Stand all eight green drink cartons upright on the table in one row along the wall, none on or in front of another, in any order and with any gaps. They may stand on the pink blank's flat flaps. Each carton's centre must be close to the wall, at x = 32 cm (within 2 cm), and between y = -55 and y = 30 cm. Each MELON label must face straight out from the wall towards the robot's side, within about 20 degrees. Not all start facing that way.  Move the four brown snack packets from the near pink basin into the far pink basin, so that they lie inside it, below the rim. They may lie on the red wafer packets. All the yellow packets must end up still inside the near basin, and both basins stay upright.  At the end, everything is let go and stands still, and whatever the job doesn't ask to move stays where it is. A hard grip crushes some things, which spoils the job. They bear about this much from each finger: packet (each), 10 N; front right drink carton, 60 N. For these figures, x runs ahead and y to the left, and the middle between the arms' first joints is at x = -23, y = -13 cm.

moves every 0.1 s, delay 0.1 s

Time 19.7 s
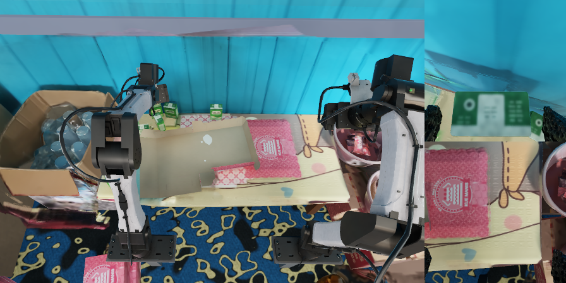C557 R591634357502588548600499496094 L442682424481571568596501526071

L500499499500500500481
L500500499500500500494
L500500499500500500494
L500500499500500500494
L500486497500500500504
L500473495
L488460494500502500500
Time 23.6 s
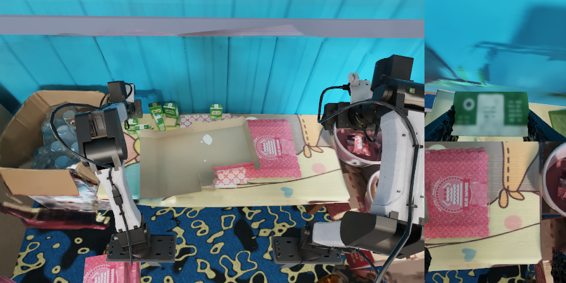C557 R591634357502588548600499496094 L419699423493572569599500511049

L501499500500500500517
L501499500500500500517
L501500500500500500511
hold
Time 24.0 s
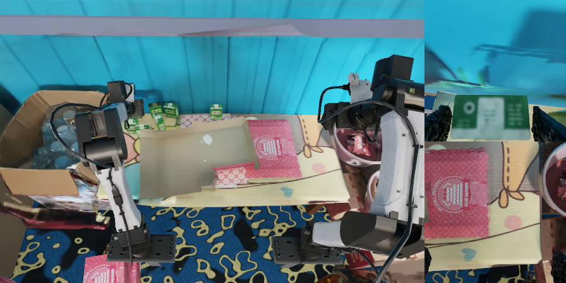C557 R591634357502588548600499496094 L419699424493571570599500511064

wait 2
L499487496
L498474493
L502455489
L506436486
L508431489502507501500
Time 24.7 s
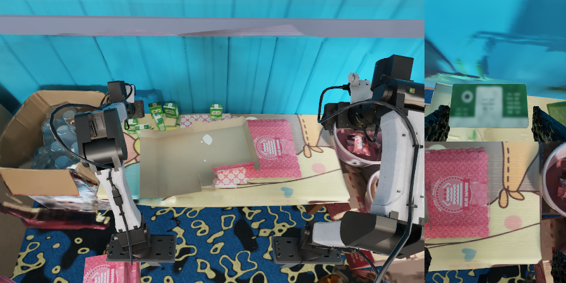C557 R591634357502588548600499496094 L420698421494574567599499510064

L510440491502513502500
L513462489499520502500
L515480484495524503500
L518485483494526503500
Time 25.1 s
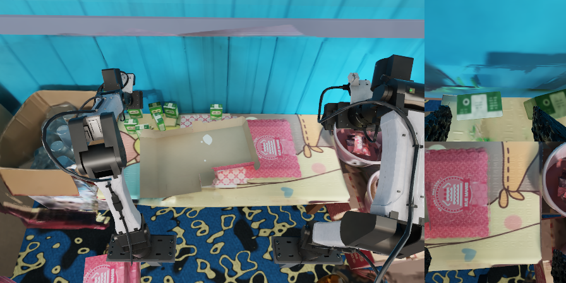C557 R591634357502588548600499496094 L424685421501572569600500498064

L517483485495527503500
L517484486496527503500
L518489484495528502500
L520496482494528502500
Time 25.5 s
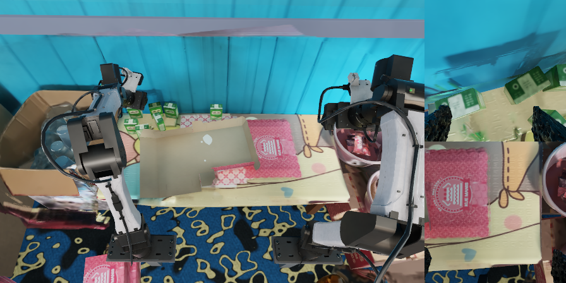C557 R591634357502588548600499496094 L430681420516575564596503472064

L522501481493529502500
L522504481491529502500
L523504480491529502500
L523502479491528502500
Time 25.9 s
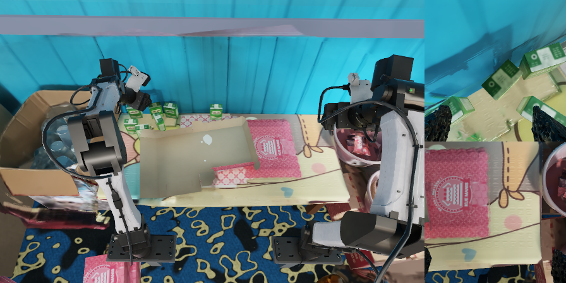C557 R591634357502588548600499496094 L435679418530578556585505448064

L525503476491529501500
L527503476490530501500
L526504475490530500500
L524510474490527500500
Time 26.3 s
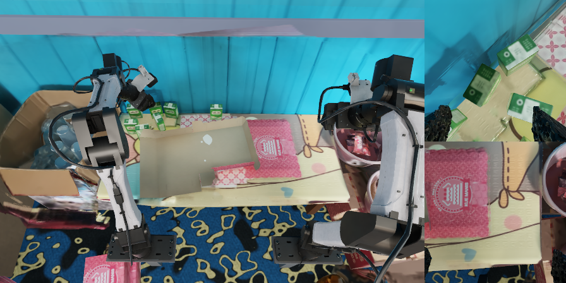C557 R591634357502588548600499496094 L441679418539581544568506427064

L522515472489524500500
L517513475490518499500
L512513479492511498500
L507511482493506498500
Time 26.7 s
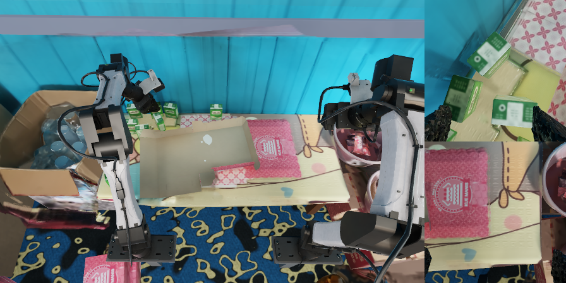C557 R591634357502588548600499496094 L447683416545584531551504414064

L505511484494504497500
L505513485494503497500
L505513486494502497500
L504512489495501497500
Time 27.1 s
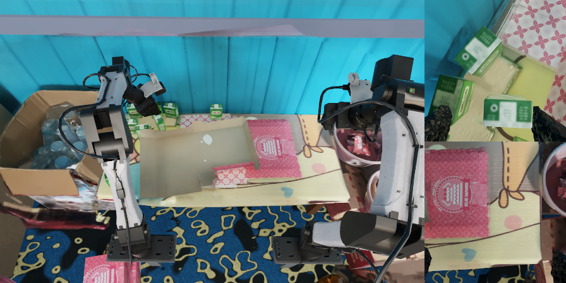C557 R591634357502588548600499496094 L447686414546584528548503412064

L504511490496501497500
L504511490496501497500
L504508491496501497500
L504504491497501497500
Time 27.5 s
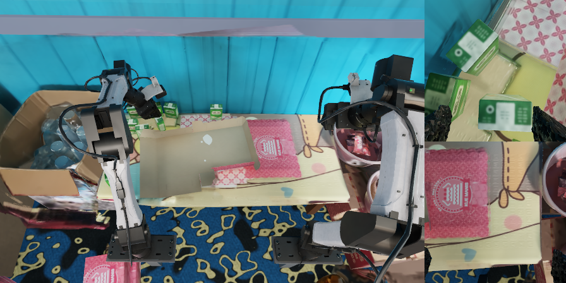C557 R591634357502588548600499496094 L447689413546585527548502412064

L504502491496501497500
L504502490496501497500
L504501490496501497500
L504501490496501497500
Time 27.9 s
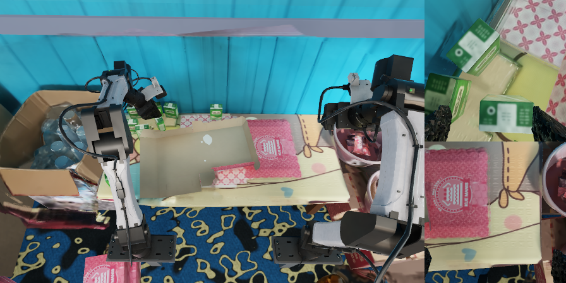C557 R591634357502588548600499496094 L447690414546584528548502412064

L503501490496501498500
L502501492497501498500
L501500493497501499500
L500500494497500499500
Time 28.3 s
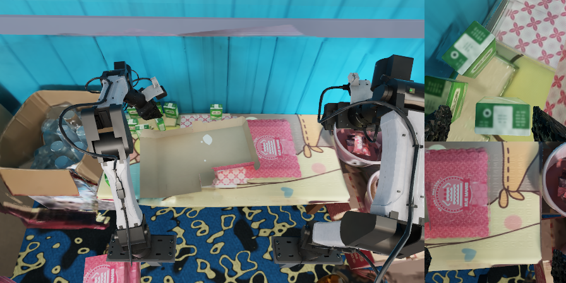C557 R591634357502588548600499496094 L448690413548584527547501412064

L500500496
L499500498
hold
hold
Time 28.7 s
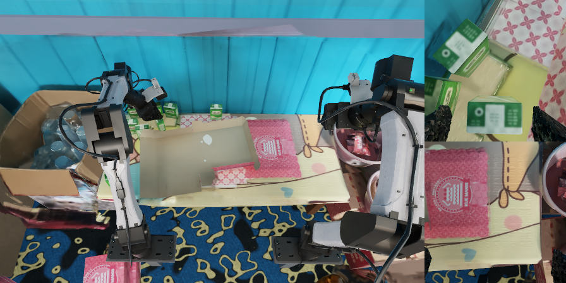C557 R591634357502588548600499496094 L449690411549584524547498412064

hold
L500502500500498500500
L500504499500495500500
L500505499501493500500
L498501503503490501500
L497493507505492502500
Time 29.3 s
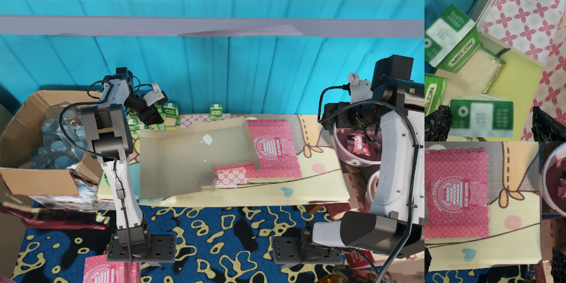C557 R591634357502588548600499496094 L449694409549584522549495413064

L497493508504493502500
L497493508503495502500
L497493506503496503500
L497493506503496503500
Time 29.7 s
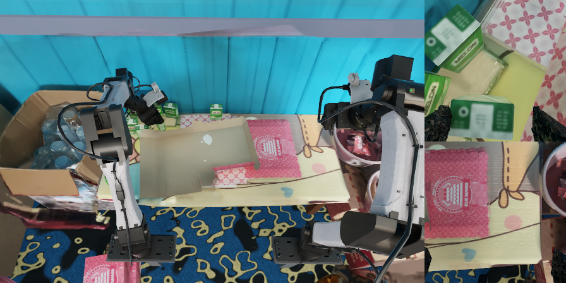C557 R591634357502588548600499496094 L449694409549583525552495415064

L497493505503497503500
L497493504503497503500
L496493504503498503500
L497494504503499502500
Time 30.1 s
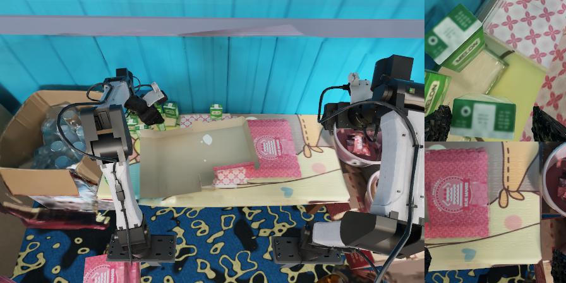C557 R591634357502588548600499496094 L449694409548584526554495416064

L499494504
L500496503
L500497502
L501497501
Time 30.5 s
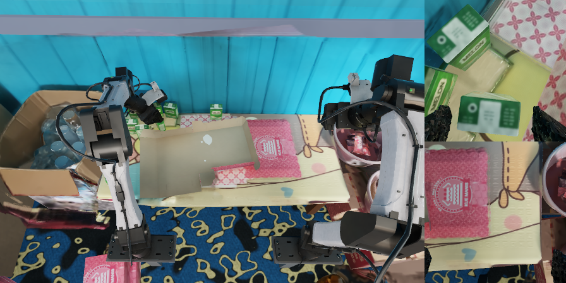C557 R591634357502588548600499496094 L448693410546584528555498416064

L501497501
L500498501
L500498501
L500498501
L500498501
L500498501
L500498501
L500498501
L501503502
L501506502
L501509502
L501509501
L501513499
L502516498
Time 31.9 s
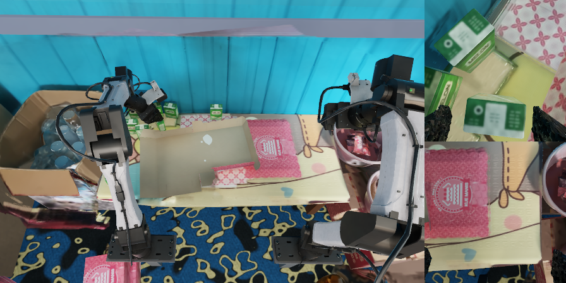C557 R591634357502588548600499496094 L448693411546584530555500416064

L502520497
L502522495497500500500
L503521494496500499500
L502519494496500499500
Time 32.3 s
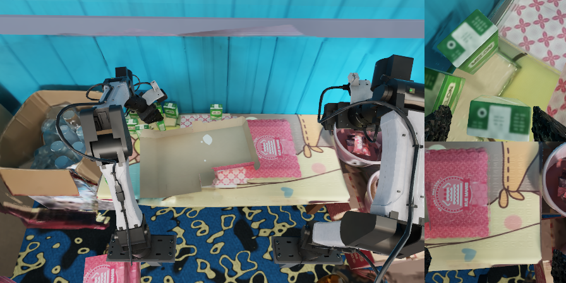C557 R591634357502588548600499496094 L448694412546583531555501416064

L502517495496500500500
L502517495496500500500
L502517494496500500500
L502517494496500499500
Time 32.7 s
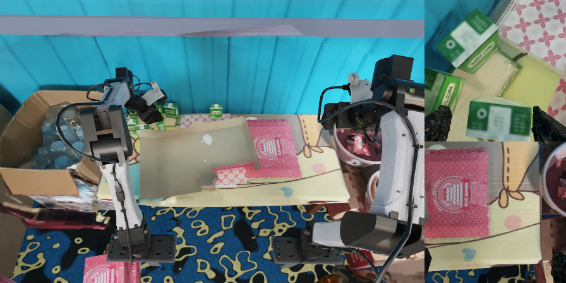C557 R591634357502588548600499496094 L448694412546583531555502416064

L502516495496500500500
L501512497497500500500
L501510498
L500510498
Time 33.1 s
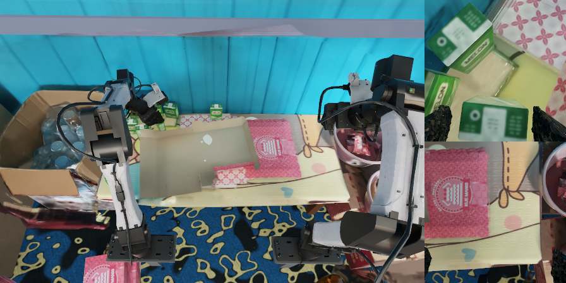C557 R591634357502588548600499496094 L449695411546584530555500416064

L499509498
L499507499
L499504499
hold
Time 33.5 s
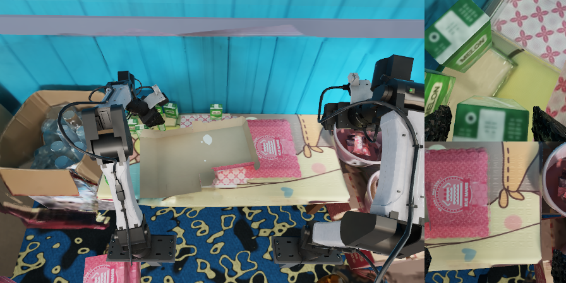C557 R591634357502588548600499496094 L449698411546584529555499416064

hold
hold
L499499500500500500478
L499499500500500500478
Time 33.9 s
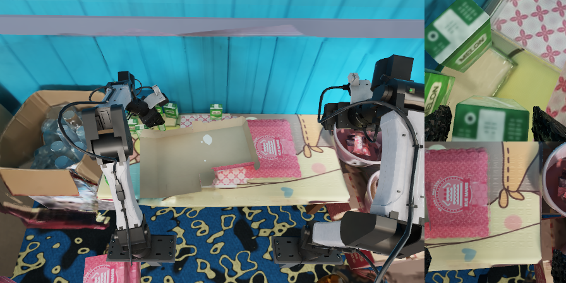C557 R591634357502588548600499496094 L449698411546584529555499416059

L500500500500500500488
L499500500500500500493
L499499500500500500494
L499499500500500500494
L499486500500500500504
L500472500
L500452501
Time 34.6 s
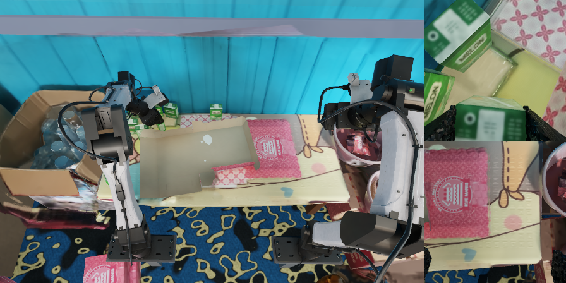C557 R591634357502588548600499496094 L449698410546584528555498416050

L500435502
L504427501
L508427496
L517443493499493498500
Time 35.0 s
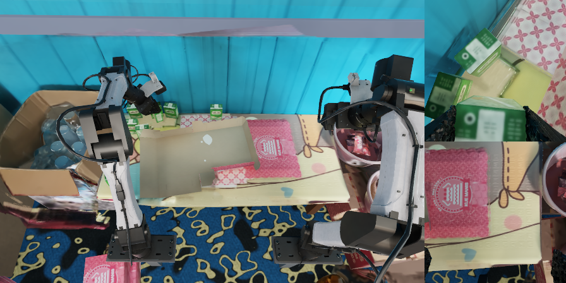C557 R591634357502588548600499496094 L448682413545584531555501416050

L524461492497486497500
L532478492497479497500
L534476497501475498500
L534468507507472499500
